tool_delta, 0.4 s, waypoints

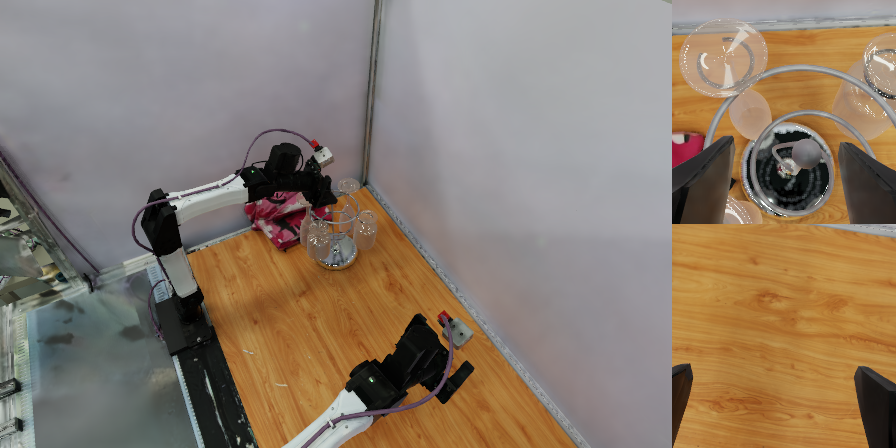R 221 872 367, 71 49 51, 60 -3 -80, 93. L -14 877 869, 84 39 38, 42 -1 -91, 56. Camera 1174, 0 76 65, 100 0 0

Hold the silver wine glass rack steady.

R500500500 L512503502501505500499
